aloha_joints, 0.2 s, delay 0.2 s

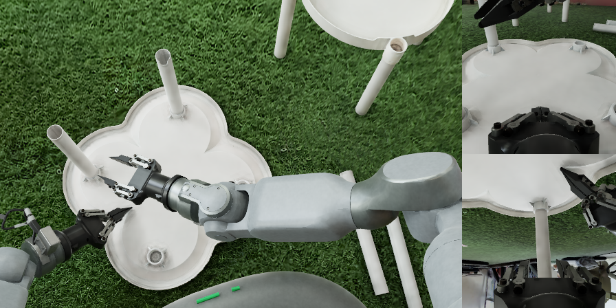R joints -18 72 -68 69 -124 -12 -17, 500 164 159, 60 68 -41, -74 67 3, 43. L joints 38 -59 28 -34 -28 -32 43, 441 157 22, 34 -78 -53, -92 -40 -1, 0. Camera 119 8 1248, 30 -8 -95, -26 -96 0
[0.657, -1.034, 0.483, -0.599, -0.485, -0.551, 0.742, 0.00, -0.314, 1.262, -1.183, 1.205, -2.157, -0.217, -0.298, 0.44]

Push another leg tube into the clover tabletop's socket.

[0.657, -1.034, 0.483, -0.599, -0.485, -0.551, 0.742, 0.00, -0.334, 1.101, -1.134, 1.443, -2.072, -0.041, -0.373, 0.44]
